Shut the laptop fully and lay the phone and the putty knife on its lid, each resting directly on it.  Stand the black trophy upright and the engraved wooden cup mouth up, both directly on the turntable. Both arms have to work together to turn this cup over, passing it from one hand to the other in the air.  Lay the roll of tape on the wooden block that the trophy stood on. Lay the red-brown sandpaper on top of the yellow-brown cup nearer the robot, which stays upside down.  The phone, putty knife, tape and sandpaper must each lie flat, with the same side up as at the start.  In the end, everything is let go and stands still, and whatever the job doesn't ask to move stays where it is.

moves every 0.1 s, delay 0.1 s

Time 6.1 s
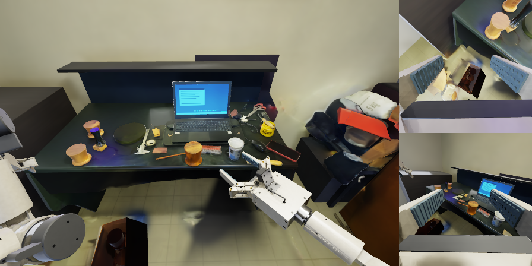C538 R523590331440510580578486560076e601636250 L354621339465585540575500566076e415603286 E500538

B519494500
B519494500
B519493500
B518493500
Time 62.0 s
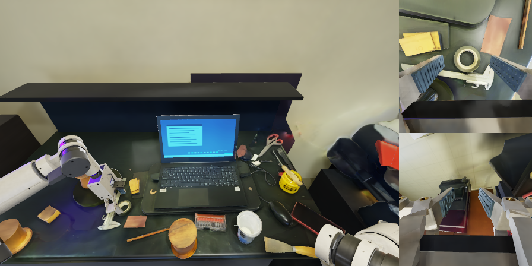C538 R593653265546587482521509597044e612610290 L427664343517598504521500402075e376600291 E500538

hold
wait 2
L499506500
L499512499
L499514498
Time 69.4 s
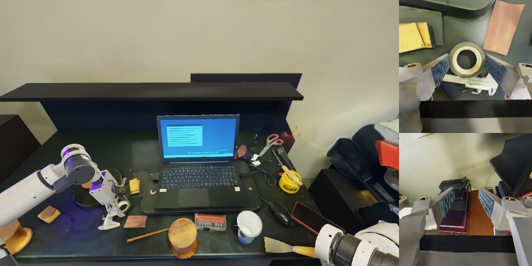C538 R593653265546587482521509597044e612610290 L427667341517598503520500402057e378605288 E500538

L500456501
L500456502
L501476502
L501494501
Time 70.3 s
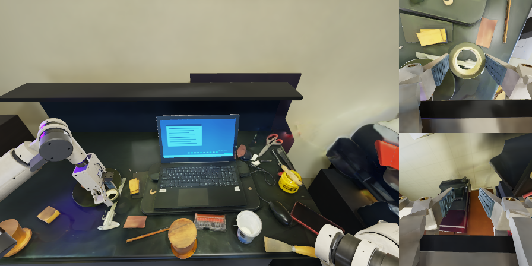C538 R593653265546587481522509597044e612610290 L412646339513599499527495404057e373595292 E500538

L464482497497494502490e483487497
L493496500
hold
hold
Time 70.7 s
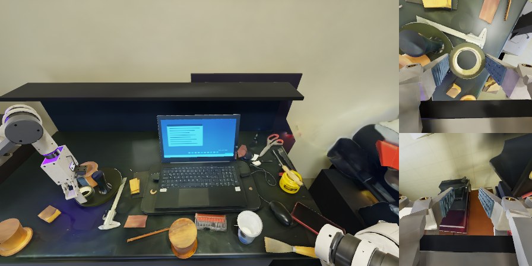C538 R593653265546587482521509597044e612610290 L402641338511599497533493406057e364592289 E500538

hold
L492507501500498499490e493504495
L471524501500494496490e477514482
L444541499501490494490e460522466
L422546495503488496490e452521455
L410541491505487499490e452514450
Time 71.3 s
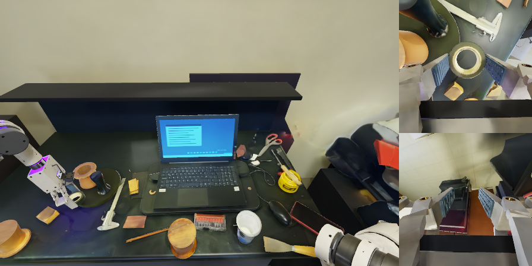C538 R593653265546587482521509597044e611610290 L380656338518598502544494411057e353597278 E500538

L417529490506490502490e461506456
L445515492504494503490e477500472
L480505496e492499491
L496501499
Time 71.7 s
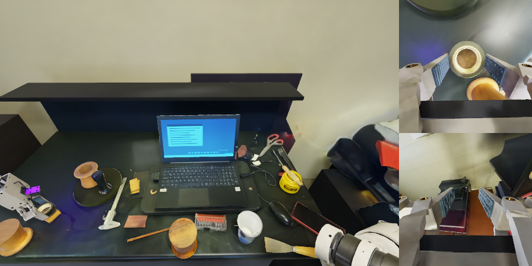C538 R592653265546587482521509597044e612610290 L357664334515598509553500415057e341599265 E500538

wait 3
L501501501
L501502502500501501490
L501502502
hold
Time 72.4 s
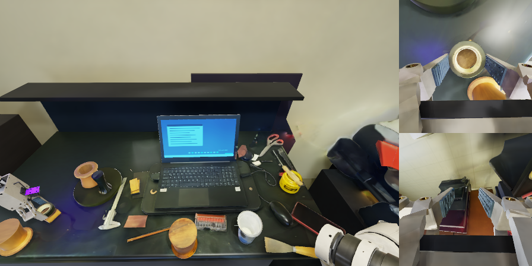C538 R593653265546587482521509597044e612610290 L356664334514599509553500415057e341599265 E500538

L500501500
L500502500
L500502501
L500502501
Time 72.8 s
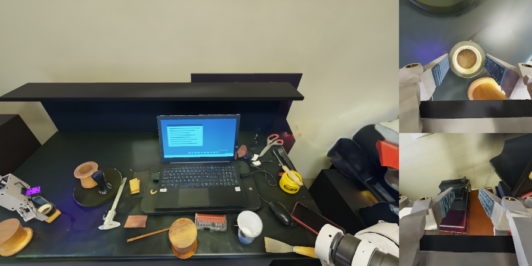C538 R593653265546587482521509597044e612610290 L356665335514599509553500415057e341599265 E500538

L501502500
L501503500
L500503500
L500502500
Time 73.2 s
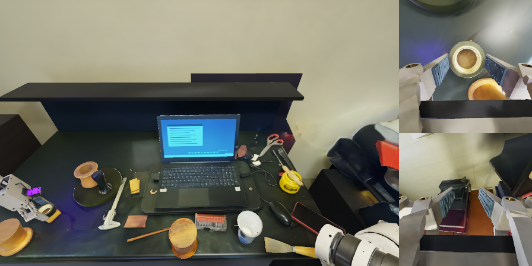C538 R593653265546587482521509597044e612610290 L357666335514599509552500415057e341600265 E500538

L500502500
L500502501
L500502501
L500502500
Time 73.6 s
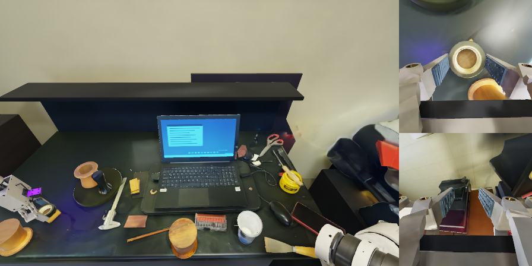C538 R593653265546587482521509597044e612610290 L356666335514599509553500415057e342600265 E500538

L500503500
L500500500
L500500500
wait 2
L500501500500500500520
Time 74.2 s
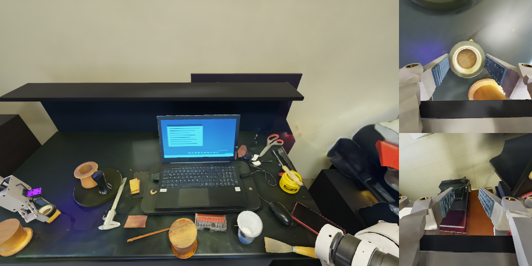C538 R593653265546587482521509597044e612610290 L356667335514599509553500415057e342600265 E500538

L500501500500500500520
L501501500500500500518
L500500500500500500505
L500500500
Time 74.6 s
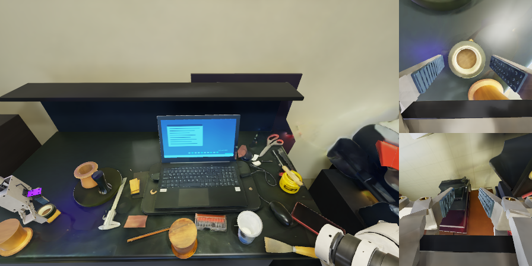C538 R593653265546587482521509597044e612610290 L356667335514599509553500415076e341600265 E500538

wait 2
L500486501
L501472501
L501469502501500500483
L500469501500500500483
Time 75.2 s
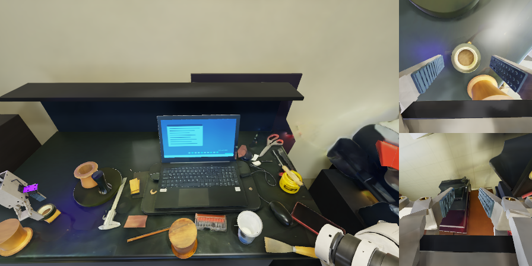C538 R593653265546587482521509597044e612610290 L356658335514599509553500415072e341597266 E500538

L500482501500500500487
L500496501
hold
hold
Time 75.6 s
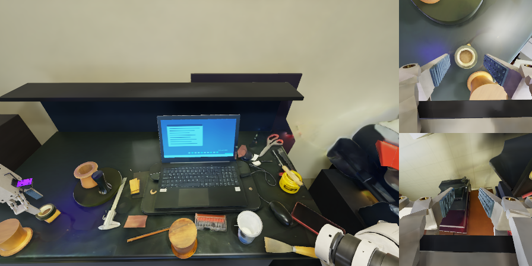C538 R593653265546587482521509597044e612610290 L356653335514599509553501415059e341595268 E500538

hold
L513503500498502500500e506502506
L547512499495508499500e520509519
L582516497493515500500e537513531
L602512493493520502500e550512539
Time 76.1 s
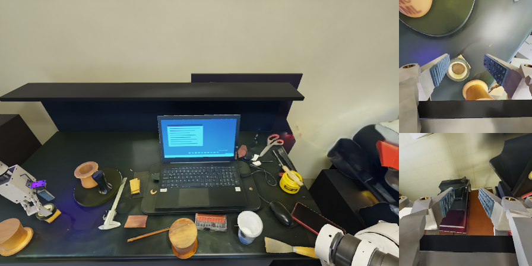C538 R593653265546587482521509597044e612610290 L376658334515599501542494410059e349597275 E500538

L602503491496521504500e556507538
L584496491499518505500e551502530
L553494493500512503500e534499519
L520497497500505501500e513499507
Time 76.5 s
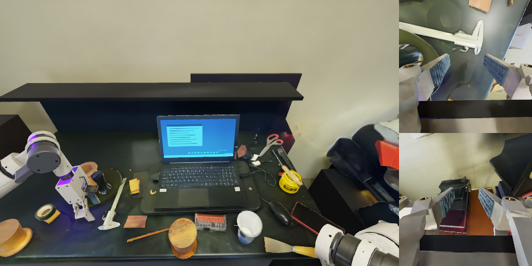C538 R593653265546587481522509597044e612610290 L411658331508599493518492402059e366599287 E500538

L503499500
hold
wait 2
L517509499501503501500e513505502
L557524497503509504500e543513508
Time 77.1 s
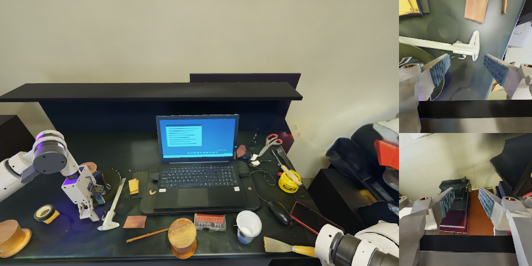C538 R592653265546587482521509597044e612610290 L414659331507600494516493401059e374600289 E500538

L586529493506513505500e566516509
L574519492506511503500e555511505
L532506496502505501500e524504501
L505501499
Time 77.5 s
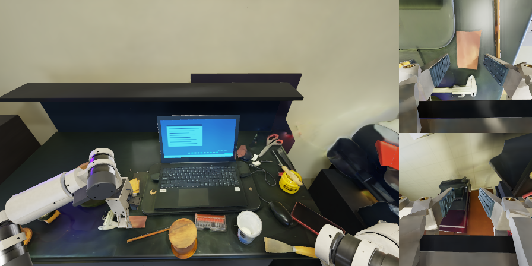C538 R593653265546587481522509597044e612610290 L440667330501600500502500400059e390604292 E500538

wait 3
L500501500
L500502500
L500503500e506512493
L500503500e508514492
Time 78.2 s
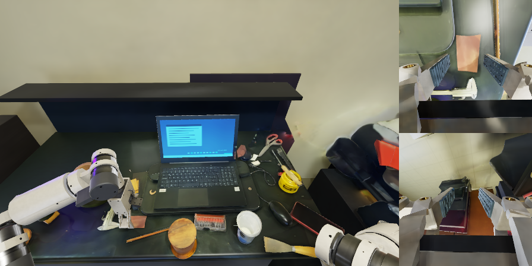C538 R593653265546587482521509597044e612610290 L440668330501600500502500400059e392605292 E500538

L501503499
L500502500
L499503500
L499503499e505510493
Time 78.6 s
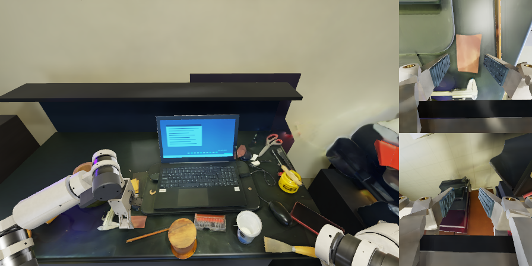C538 R593653265546587482521509597044e612610290 L441669330501600500502500400059e394608290 E500538

L500502499e507511493
L502503499
L500503500500501499500
L499503500
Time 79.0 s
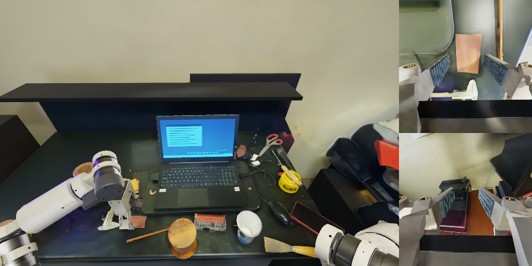C538 R593653265546587482521509597044e612610290 L441669330502600500502500400059e396611288 E500538

L499503500
L500502500e505506495
L500502500e506507495
L500503499
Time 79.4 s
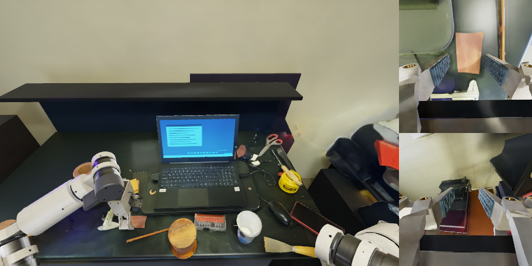C538 R593653265546587482521509597044e612610290 L440670330502600500501500400059e396612287 E500538

L499502500
L500502500
L500503500
L500503500
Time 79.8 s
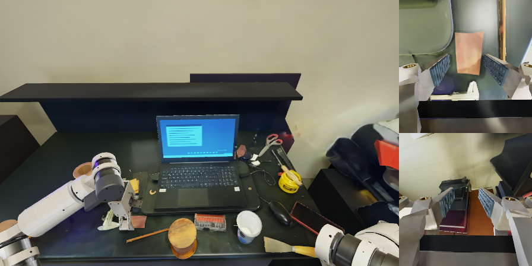C538 R593653265546587482521509597044e612610290 L440671330502600500501500400059e397613287 E500538

hold
L500502500
L500502500e504505496
L500502499e504505496
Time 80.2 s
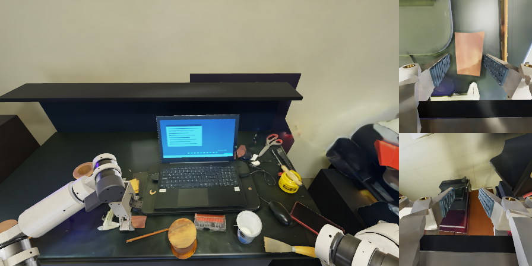C538 R593653265546587482521509597044e612610290 L440672330502600500501500400059e397613287 E500538

L501502499
L500502500
hold
L500501500
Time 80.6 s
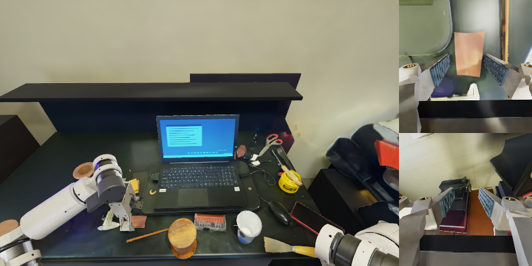C538 R593653265546587482521509597044e612610290 L440673330502600500501500400059e398614286 E500538

L500502500
L500502500
L500502500
L500502500
L500502500
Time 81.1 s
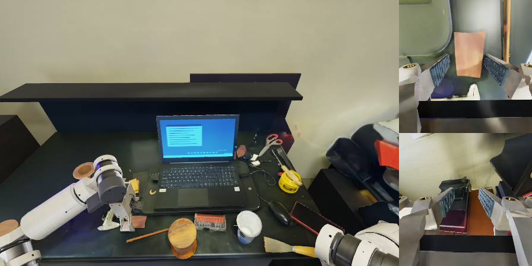C538 R593653265546587482521509597044e612610290 L440673330502600500501500400059e398614286 E500538

L500502500
L500500500
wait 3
L500500500500500500495
L500499500500500500495
L500499500500500500494
L500499500500500500504
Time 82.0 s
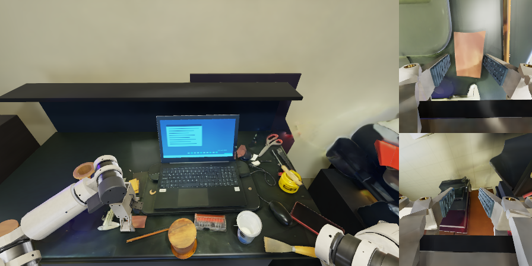C538 R593653265546587482521509597044e612610290 L440673330502600500501500400057e398614286 E500538

L500498500
L500498500500500500504
L500499500500500500504
L500500500500500500504
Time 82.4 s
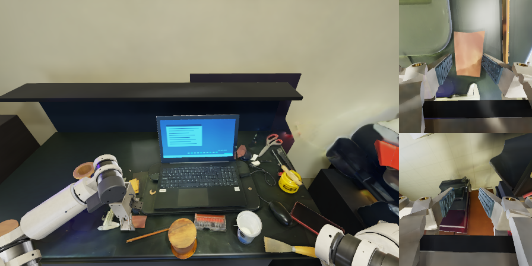C538 R593653265546587482521509597044e612610290 L440673330502600500501500400051e398614286 E500538

hold
L500500500500500500504
hold
hold
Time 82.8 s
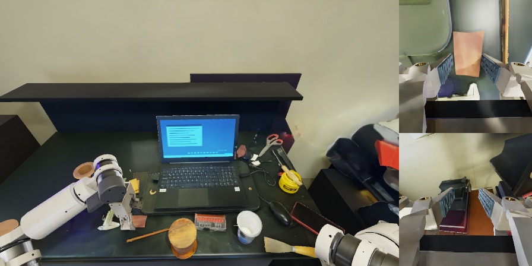C538 R593653265546587482521509597044e612610290 L440673330502600500501500400049e397614286 E500538

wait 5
L500499500500500493500
L500498500500500487500
L499498500500499486504
L499498500500499486500
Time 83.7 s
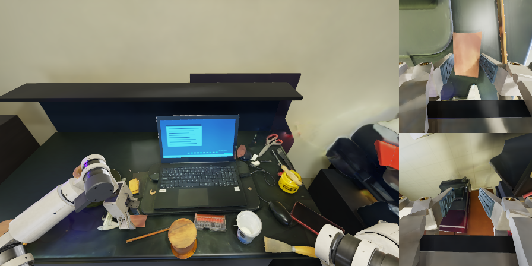C538 R593653265546587482521509597044e612610290 L441672330515599500501500400045e392617283 E500538

L499499500499500486500
L499499500499500485504
L498499500500499486500
L498499500500499486500
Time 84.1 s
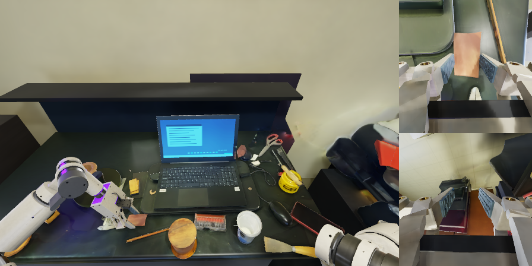C538 R593653265546587482521509597044e612610290 L441671330540592501501500400044e384620278 E500538

L499478500500500492500
L499458500
L500451501
L500451501
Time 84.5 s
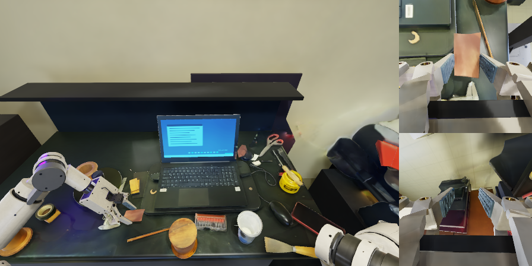C538 R593653265546587482521509597044e612610290 L440657330546589500501500400044e381618279 E500538

L501473502
L501493502
hold
hold
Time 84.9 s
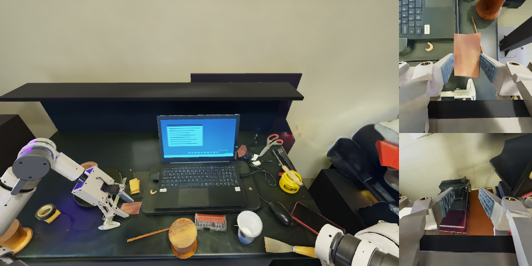C538 R593653265546587482521509597044e612610290 L440650330546589501501501400044e383615282 E500538

L505501499499499501500e506501501
L518503498498496503500e520502503
L535503498499493505500e537503504
L548498497500491506500e551502504
L555491496501489506500e559498502
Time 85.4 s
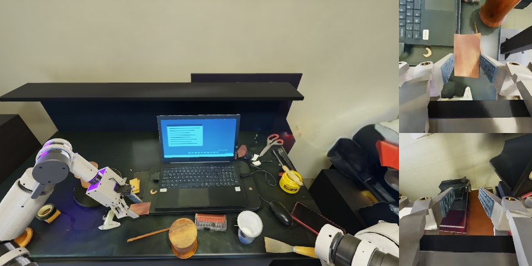C538 R593653265546587482521509597044e612610290 L454650330539592504512499401044e396615283 E500538

L557483495503488504500e559494500
L553477495505489502500e554491497
L541477496504491501500e542490496
L525483497503494500500e526492498
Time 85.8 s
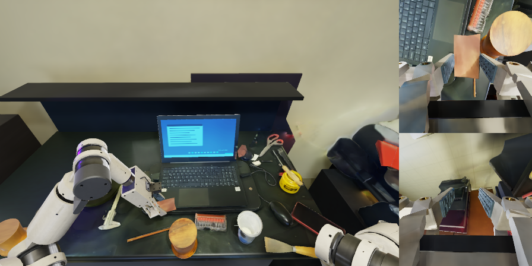C538 R593653265546587482521509597044e612610290 L473643329533593514527505404044e415613284 E500538

L510493499e510497499
L502499500
hold
hold
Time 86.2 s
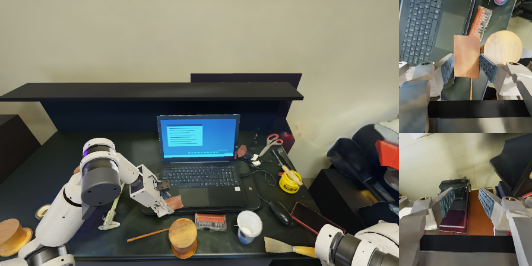C538 R593653265546587482521509597044e612610290 L478640329532593517531507405044e422612283 E500538

hold
L509502489498501501500e506498499
L526506464494502504500e517496496
L534508448492501506500e525494494
L524505460495501505500e519496494
L510501483e509498497
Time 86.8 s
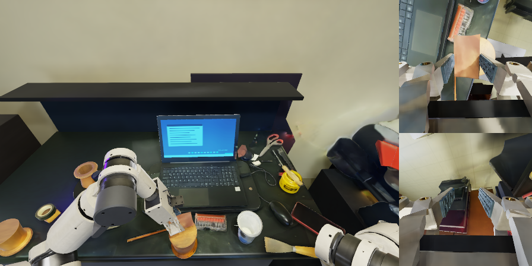C538 R593653265546587482521509597044e612610290 L488643314527596509529501404044e427610282 E500538

L502500497
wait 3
L500501500
L500502500
L500502501
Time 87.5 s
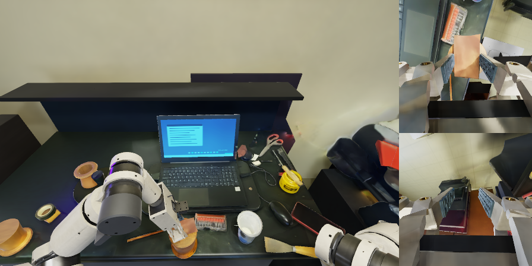C538 R593653265546587482521509597044e612610290 L490643311526596508528500404044e429610282 E500538

L500503501e488496509
L500503500e487496511
L498502501
L499502500
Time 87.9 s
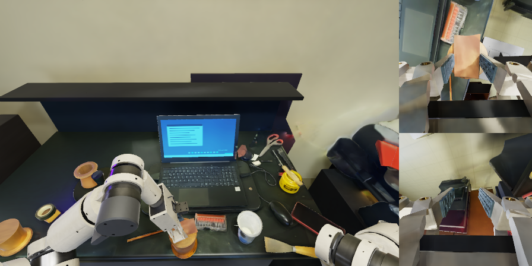C538 R593653265546587482521509597044e612610290 L489644312526596508528500404044e426609284 E500538

L500502500
L500502500500499500500
L500503500e493498505
L500503500e492497506
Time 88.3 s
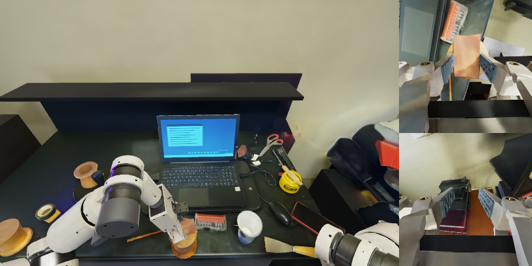C538 R593653265546587482521509597044e612610290 L490645311526596508529500404044e425609284 E500538

L499502502
L500502501
L500502500
L500503500
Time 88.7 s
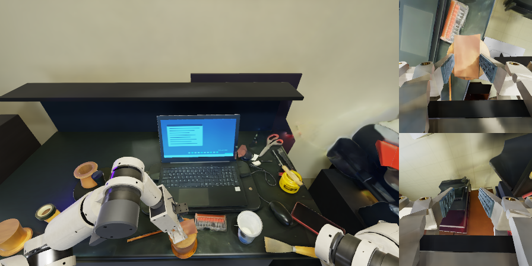C538 R593653265546587482521509597044e612610290 L489646312526596508529500404044e423609285 E500538

L500502500
L500502500
hold
L500501500
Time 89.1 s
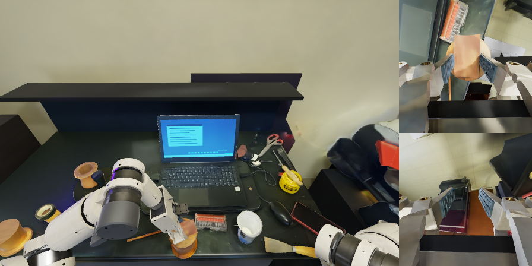C538 R593653265546587482521509597044e612610290 L489647312526596508529500404044e423609285 E500538

L500502500
L500502500
L500502500
hold
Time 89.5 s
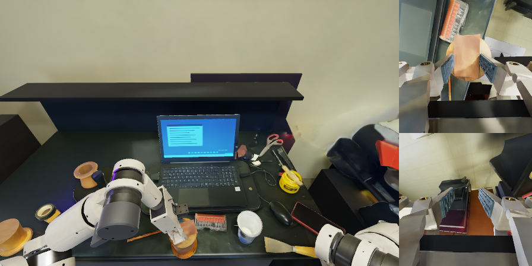C538 R593653265546587482521509597044e612610290 L489647312526596508529500404044e423610285 E500538

L500501500
L500500500
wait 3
L500500500500500500515
L500500500500500500515
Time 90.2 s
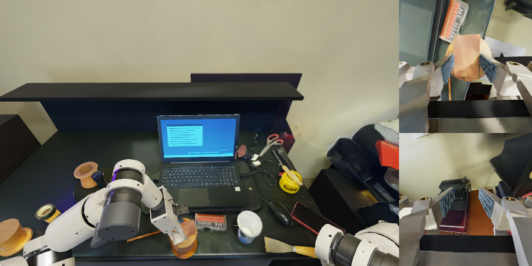C538 R593653265546587482521509597044e612610290 L489648312526596508529500404045e423610284 E500538

L500500500500500500511
hold
hold
hold
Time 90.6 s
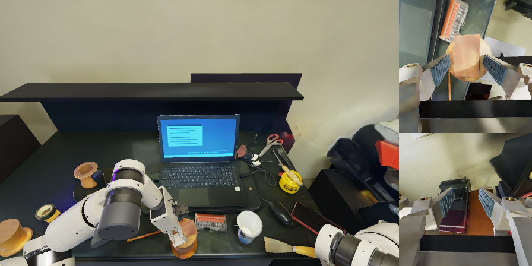C538 R593653265546587482521509597044e612610290 L489648312526596508529500404058e424608285 E500538

hold
L500486500
L500472500
L501466501500500500494
L501465501500500500494
L501464501501500499489e502472514
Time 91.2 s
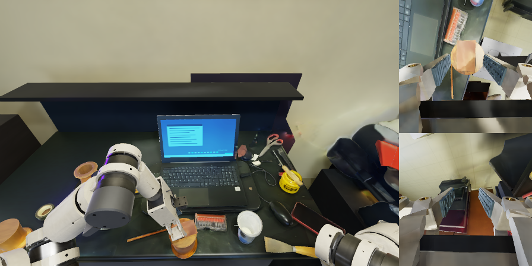C538 R593653265546587482521509597044e612610290 L489634312525596508529500404053e426602288 E500538

L501464500500500499489e499469516
L500480501500500500489
L501495501501500500489
L500500500500500500489
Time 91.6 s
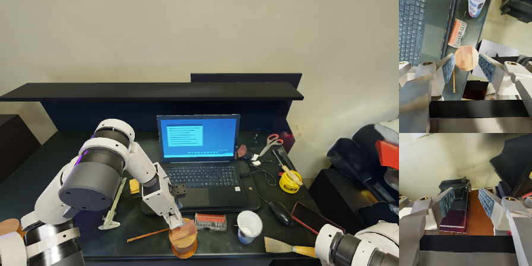C538 R593653265546587482521509597044e612610290 L489625312526596508529500404038e427594292 E500538

L500500500500500500489
L500500500500500500489
L500500500500500500489
L500500500500500500489
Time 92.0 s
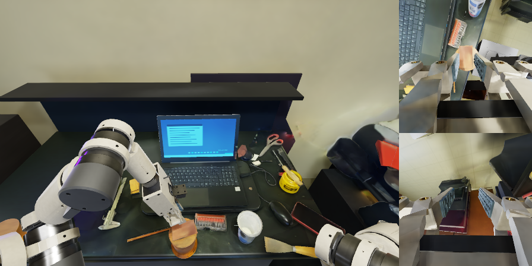C538 R593653265546587482521509597044e612610290 L489625312526596508529500404022e427594292 E500538

L500500500500500500489
L500500500500500500490
L500500500500500500492
L500500500500500500495
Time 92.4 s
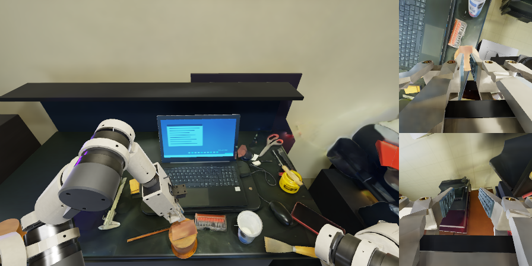C538 R593653265546587482521509597044e612610290 L489625312526596508529500404006e427594292 E500538

L500500500500500500495
hold
hold
hold
